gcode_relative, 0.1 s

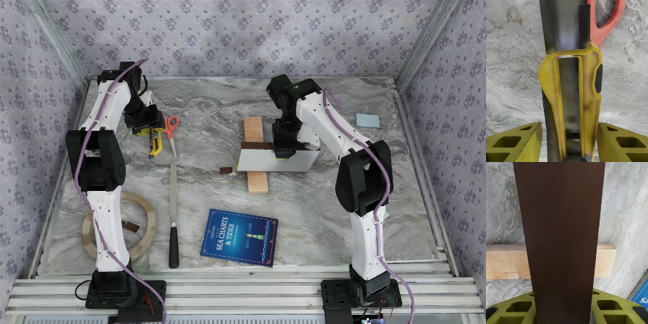R 373 -104 127, -1 13 -99, -100 -4 1, 22. L 472 279 84, 8 -19 -98, 15 -97 20, 35. Camera -144 3 971, 49 0 -87, 0 -100 0

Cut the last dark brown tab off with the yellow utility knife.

T1 G91 G1 X0.0 Y0.0 Z0.0 A0.0 B0.0 C0.0 S0.0
T2 G91 G1 X0.8 Y7.5 Z-7.1 A1.9 B0.4 C-0.6 S0.0
